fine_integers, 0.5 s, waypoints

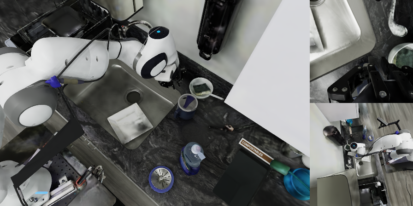R 722 -184 104, 16 -16 -97, 91 -37 21, 21. Camera 261 -477 955, 34 32 -88, 65 -76 -2
72234,-18370,10422,24281,16191,623,2144

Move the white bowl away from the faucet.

76600,-22835,10032,26641,12787,2324,2107
